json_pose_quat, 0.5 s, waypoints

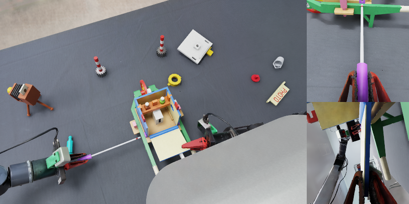R 257 -73 111, 27 96 -8, -31 1 -95, 5. L 364 237 77, -3 -87 -50, -100 3 1, 12. Camera 169 79 783, 37 -16 -91, -40 -92 0
{"right": {"position": [0.257, -0.073, 0.111], "rotation": [0.678, -0.703, 0.211, 0.012], "gripper": 0.005}, "left": {"position": [0.364, 0.237, 0.077], "rotation": [0.362, 0.603, -0.620, 0.347], "gripper": 0.012}}

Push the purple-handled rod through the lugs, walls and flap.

{"right": {"position": [0.266, -0.073, 0.105], "rotation": [0.676, -0.704, 0.216, 0.011], "gripper": 0.000}, "left": {"position": [0.365, 0.237, 0.078], "gripper": 0.000}}
